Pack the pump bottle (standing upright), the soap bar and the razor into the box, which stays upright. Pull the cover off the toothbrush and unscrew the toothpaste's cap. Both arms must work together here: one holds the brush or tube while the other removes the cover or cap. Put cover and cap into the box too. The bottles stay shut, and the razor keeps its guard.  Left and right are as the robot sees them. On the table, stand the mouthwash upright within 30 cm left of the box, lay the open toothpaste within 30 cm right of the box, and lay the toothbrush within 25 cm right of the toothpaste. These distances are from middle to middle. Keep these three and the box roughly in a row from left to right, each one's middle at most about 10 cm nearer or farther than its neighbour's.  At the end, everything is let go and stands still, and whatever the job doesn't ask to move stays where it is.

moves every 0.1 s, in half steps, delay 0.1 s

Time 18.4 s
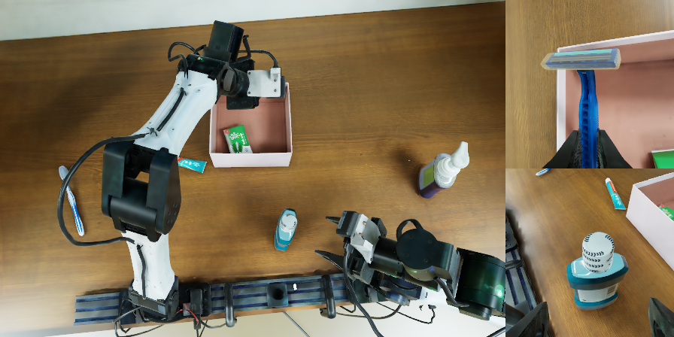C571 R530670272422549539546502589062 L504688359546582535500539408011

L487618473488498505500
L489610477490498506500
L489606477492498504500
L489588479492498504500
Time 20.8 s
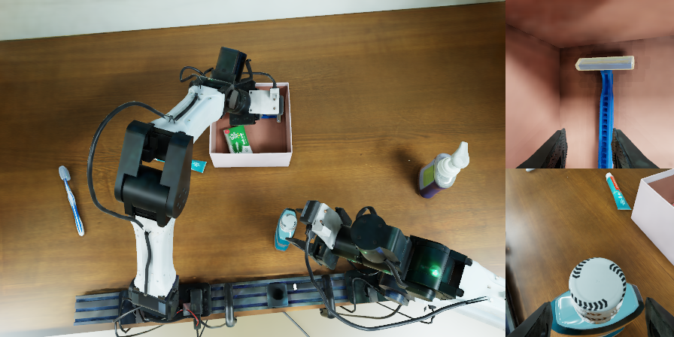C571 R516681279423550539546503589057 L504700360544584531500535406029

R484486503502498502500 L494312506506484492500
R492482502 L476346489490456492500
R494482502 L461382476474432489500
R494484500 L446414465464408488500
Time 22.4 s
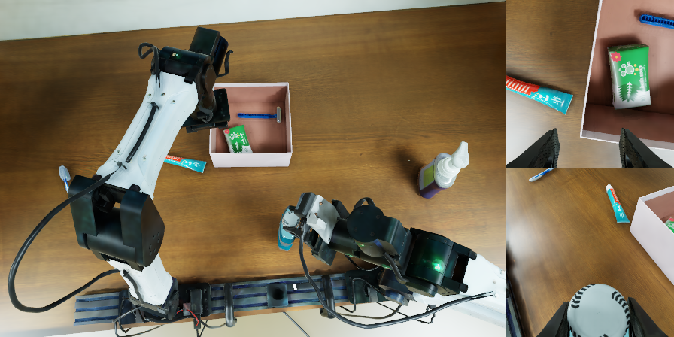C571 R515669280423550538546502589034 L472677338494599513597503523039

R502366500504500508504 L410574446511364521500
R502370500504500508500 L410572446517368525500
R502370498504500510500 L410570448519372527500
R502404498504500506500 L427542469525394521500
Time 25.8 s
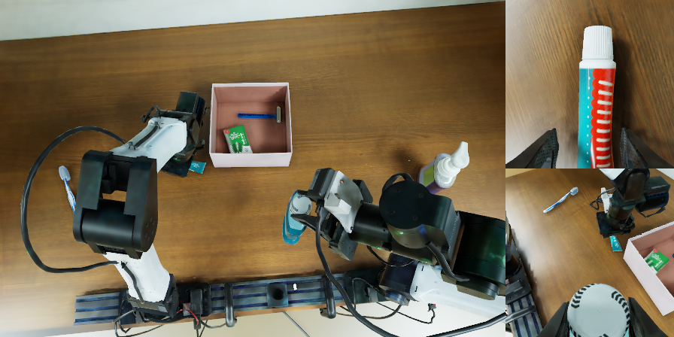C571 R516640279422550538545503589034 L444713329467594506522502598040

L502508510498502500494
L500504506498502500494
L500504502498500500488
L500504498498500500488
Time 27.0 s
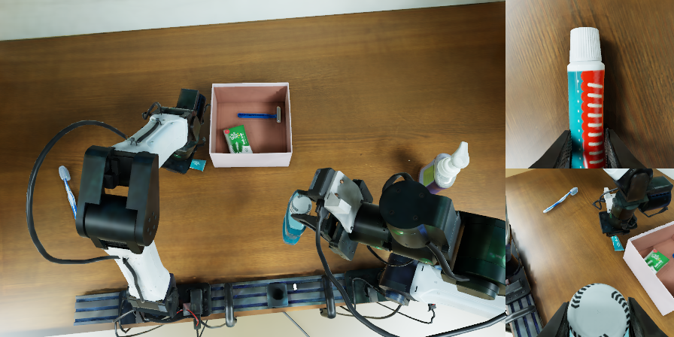C571 R516640279422550538545503589034 L444713331467594506523502597020

R483468513502502504500 L500504496
R469436529506502508500 L500504496
R442412553506504508500 L496470510504500498500
R423412571504504504500 L493436522508500498500
R408418578502504500500 L481420485506514500500
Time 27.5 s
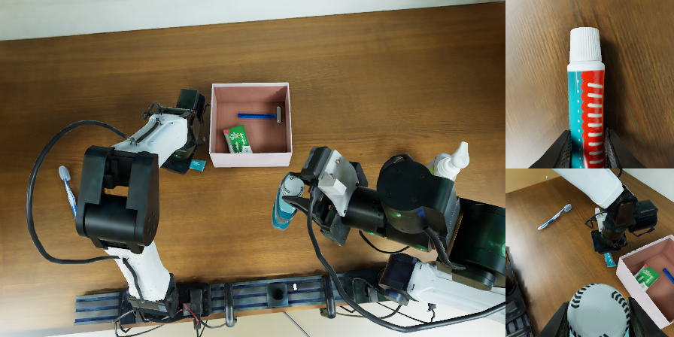C571 R508628287422546543550503587034 L443712330467594503523505597020

R404420580500502500500 L474412451510528500500
R402418580500502500500 L474414419522556505500
R408408578502504502500 L476426413536580512500
R408414578502504502500 L482440419539592524500
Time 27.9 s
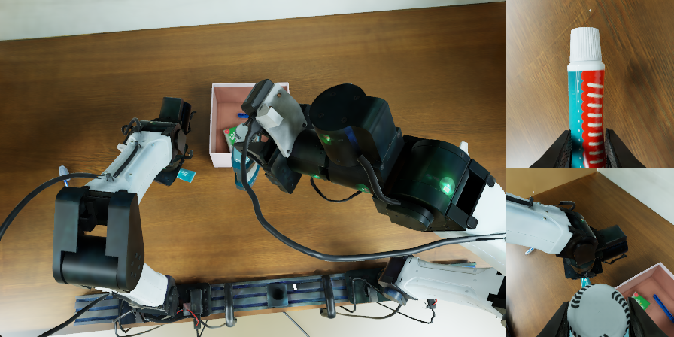C571 R490616303425548546553502585034 L439702319468593520542495591020

R406422582502504502500 L482452419536594534500
R404448590500506502500 L487466437526580537500
R400470594502508502500 L490474454520564535500
R402548590494508494500 L500464492517542525500
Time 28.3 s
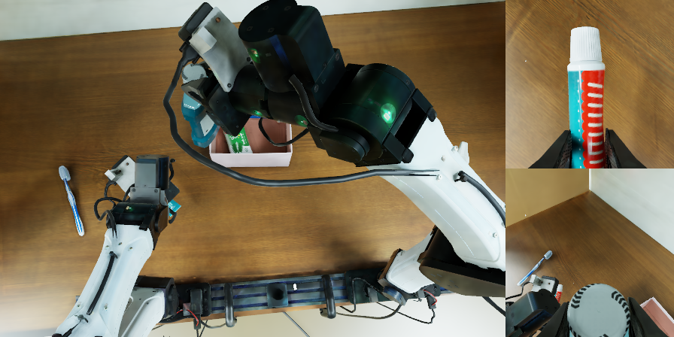C571 R473605318426547549556502583034 L437696307468581549575490566020

R404614586491508486500 L503452516517526515500
R425650571489508483500 L505458522514514507500
R441656557491508488500 L505464520514508503500
R464658542492508490500 L505464520514504499500
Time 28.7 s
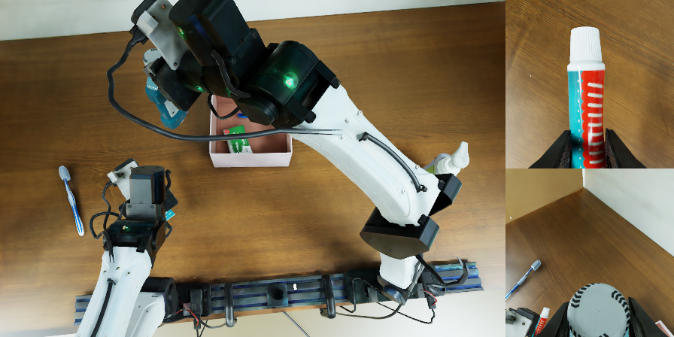C571 R457623330429550549558502582034 L437694306468579553581494558020

R476652533492506492500 L505464518516504499500
R485638525494506494500 L505464518516502499500
R487622523496506496500 L505464518516502499500
R487614519498506496500 L503470516512502499500
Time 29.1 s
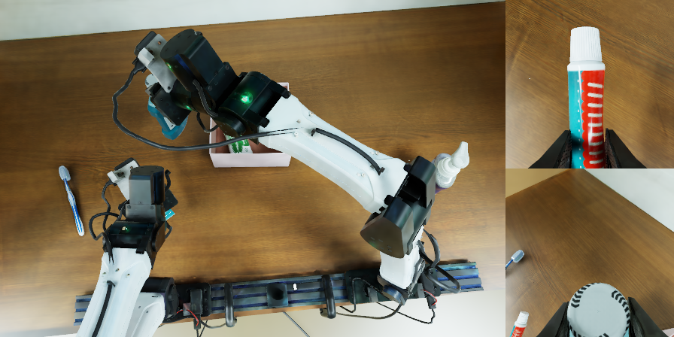C571 R452647336431552550559502580034 L437692307468577555582493557020

R489620518496506494500 L503480512508502498500
R495626512494506492500 L504490506
R502628508492504490500 L502496502
R506618502492504492500
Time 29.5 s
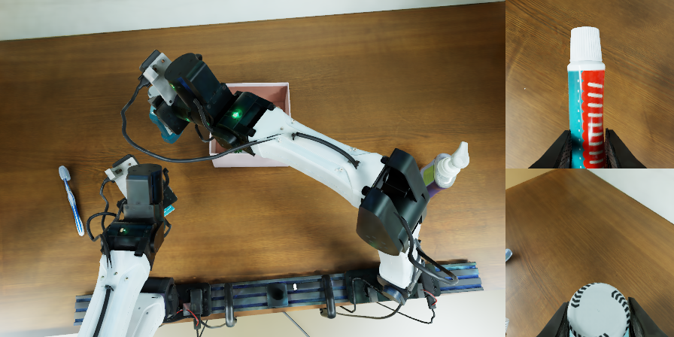C571 R449662338431551551560502580034 L438690308469575558582490556021

R508606500494504494500
R510592498494504494500
R508582498494504494500
R502556502498504496500
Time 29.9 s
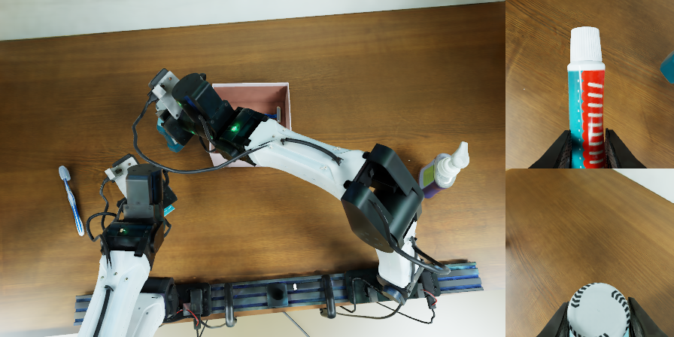C571 R449673339431551551561503579034 L438690309469575558582490556021

R496534508500502500500
R498524506
R502524502
R504526500
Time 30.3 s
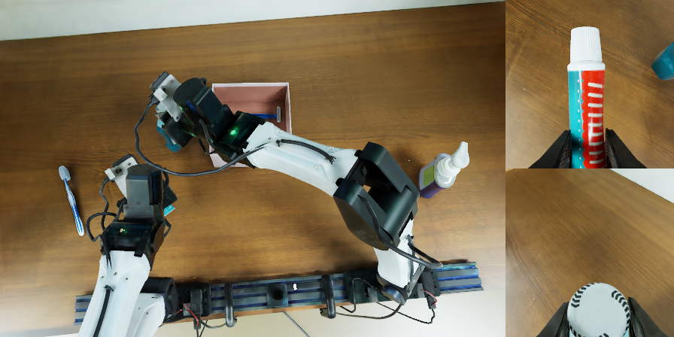C571 R448674340430549552561503579034 L438690309469575558582490556021

R504526498
R504526498
R504526498
R504526498
R502520498
R502512500
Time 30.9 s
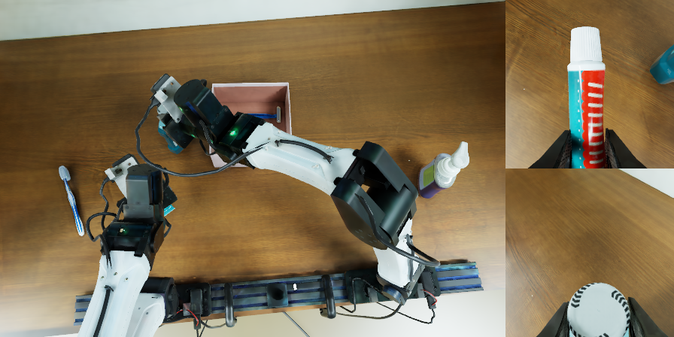C571 R449677339431551552561502579034 L438690309469575558582490556021

hold
hold
hold
R506518496498502498500
R510538492496502494500
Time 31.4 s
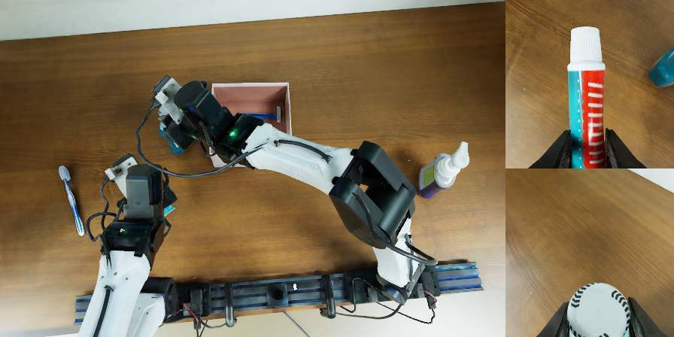C571 R449678339431551552561503579034 L438690309469575558582490556021

R504520496498500498500
R496494502502500502500
R496494502502500500540
R496494502502500500540
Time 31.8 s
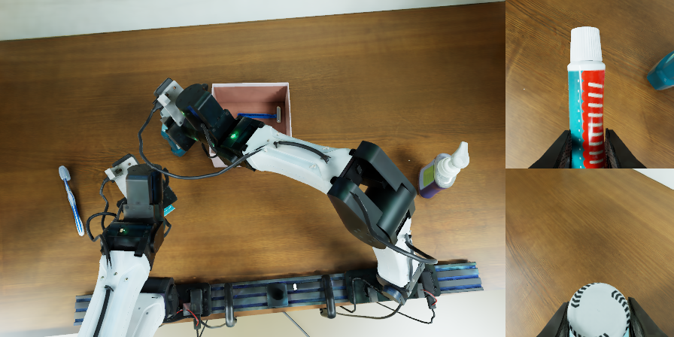C571 R449679340431551552562503579052 L438690309469575558582490556021

R498498500500500500527
R496500500500500500506
R498500498
hold
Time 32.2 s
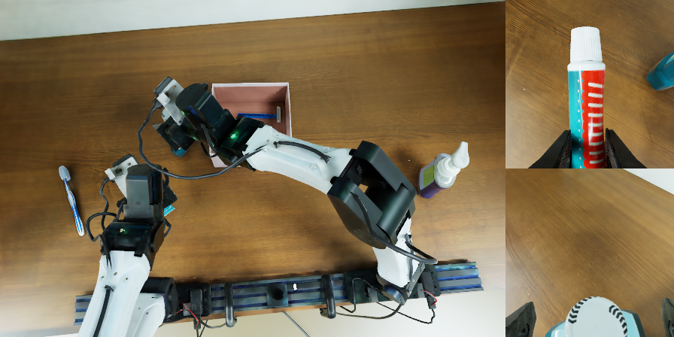C571 R449679340431550553562502578078 L438690309469575558582490556021

hold
hold
hold
hold
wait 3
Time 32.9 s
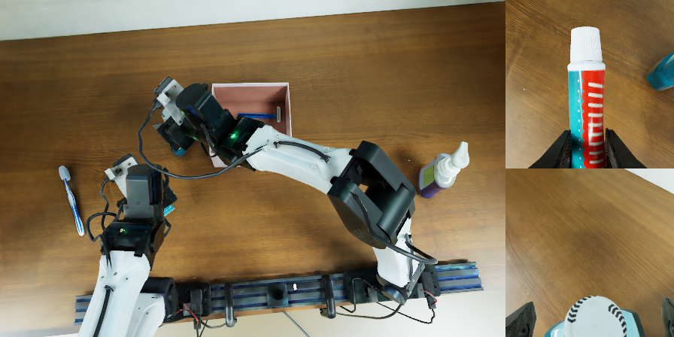C571 R449679340432550553562502578078 L438690309469575558582490556021

hold
R504466496
R510432492502500502500
R523388485500500510500
R533346479497502516500
R541350474471512527494
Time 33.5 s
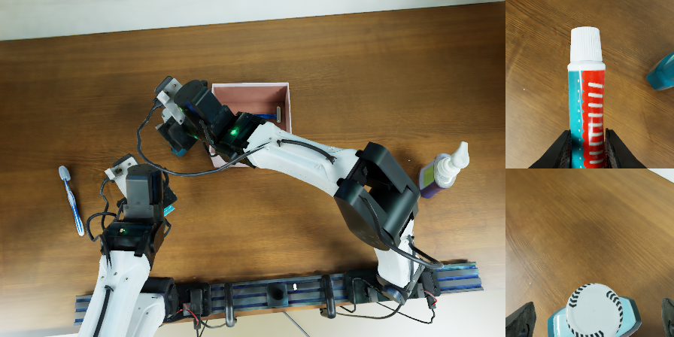C571 R452676338435556551563503578078 L438690309469575558582490556021

R547378474446520536494
R553432474418530536490
R551468470402536536493
R546474466394540537491 L510474500500516500500
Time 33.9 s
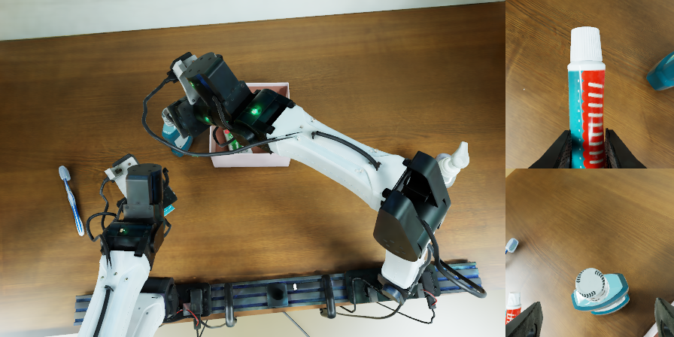C571 R462662335437567541573533559067 L438690309469575558582490556021

R542466462394544537493 L520450501498534500500
R540462462394548535490 L539434488496564502500
R538462460394550533493 L555436472494590504500
R538466460395554529491 L573448469502610510500
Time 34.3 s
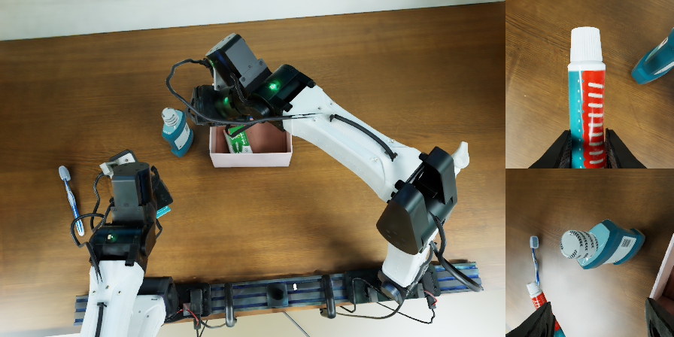C571 R470662332439576521579559517056 L440682307478576561590491543021

R540470460393554525494 L587456476511622513500
R538470460393556521491 L599490488518628511500
R538470462393556519494 L606520497522630509500
R540492456391556513492 L609524523534628510500
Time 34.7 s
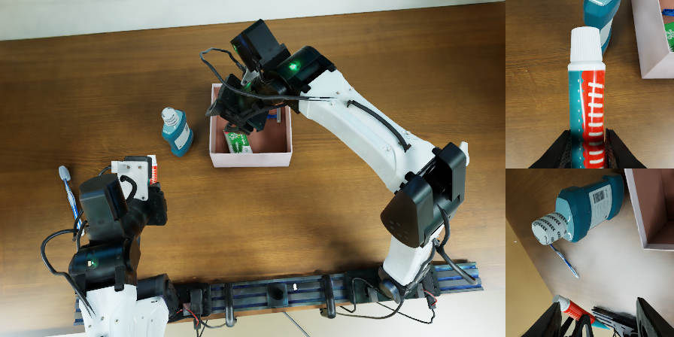C571 R479660328437578497569554452043 L451674303512571570599499484021

R542514448390554505495 L610528539540626508500
R534516452406544504495 L601504561550616510500
R526508457422536504500 L595488568560608511500
R509484474454522508500 L582496548550588506500
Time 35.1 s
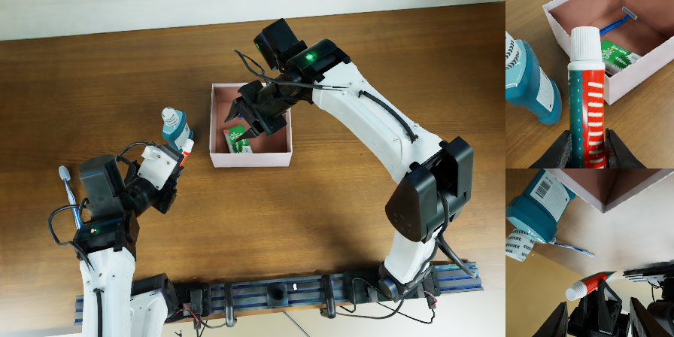C571 R485663325434572479551523417036 L463675316546556569575518436021

R501474484476510509500 L573500525538572502500
R499474488488502509500 L554500502522548497500
R498476490494500510500 L536496494512532497500
R498480492496500510500 L527494489508520494500
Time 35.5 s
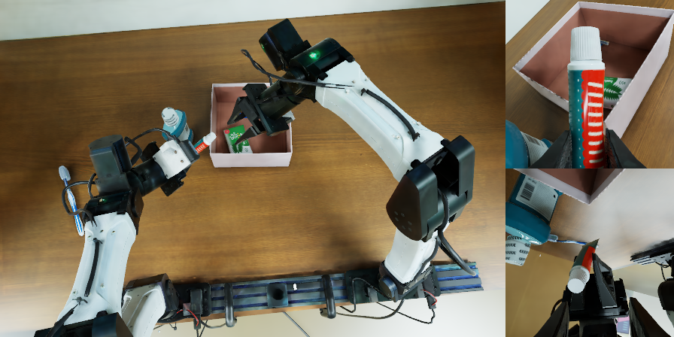C571 R485662325433570476547515413036 L469676319560549563556530423021

R498482492498500508500 L520496491504514494500
R500484494498498508500 L518500491500510494500
R500484494500498508500 L516502491498510494500
R500486494500498508500 L512504493498508494500
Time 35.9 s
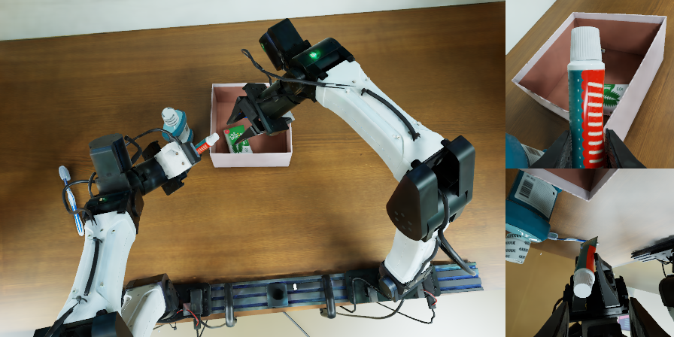C571 R485661325432569475546514412036 L471675319564546561552532421021

R500488494 L508504494498504496500
R502492494 L506502496
R502496494 L502504496
R502502496 L500504498
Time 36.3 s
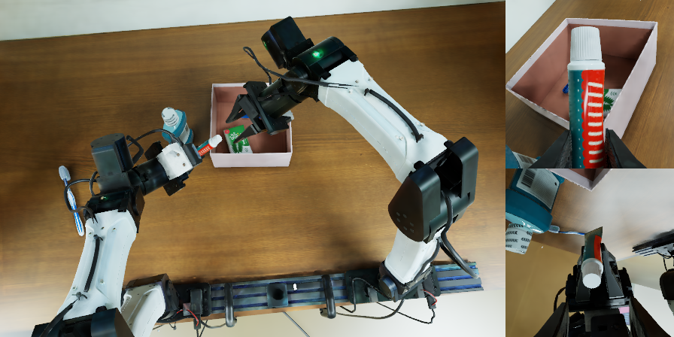C571 R485659324430567475546516413036 L472675318566545560551531420021

R502506498 L498504498
R502506500 L498504498
L500504498
L498504498
